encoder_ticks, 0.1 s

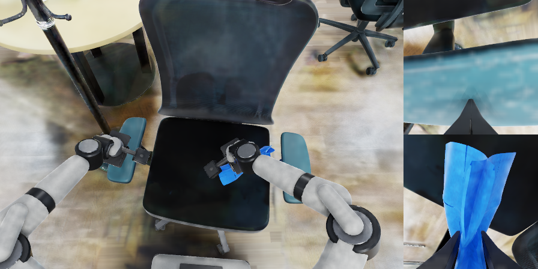R joints -100 36 -95 -100 8 20 -66, 433 -99 213, 10 -15 -98, 84 54 0, 19. L joints -97 65 -96 -97 7 7 -59, 429 294 228, 17 3 -99, -96 23 -15, 0. Camera 44 7 1123, 48 2 -88, 7 -100 1
908,2457,962,915,2136,2280,1298,19,946,2792,958,940,2132,2132,1373,0

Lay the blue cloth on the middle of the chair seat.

947,2425,942,914,2103,2267,1338,13,956,2787,951,937,2127,2132,1380,0
